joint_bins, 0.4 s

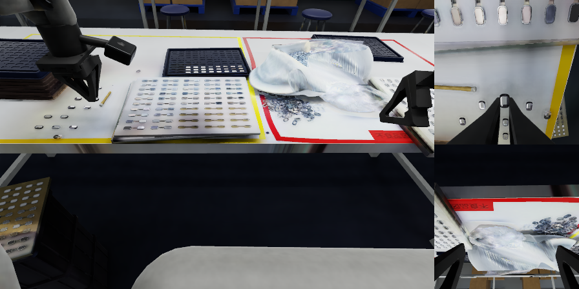R joints 59 91 126 -126 34 -66 -99, 321 -246 107, 56 3 -83, -1 100 3, 89. L joints -81 82 -63 -114 6 25 -86, 436 310 58, 1 -1 -100, -100 -3 -1, 8. Torso joints 321. Base. Camera 62 59 302, 70 -1 -71, 0 -100 2

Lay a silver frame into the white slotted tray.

128 128 128 128 128 128 128 253 119 107 125 110 130 170 127 21 128 128 128 128
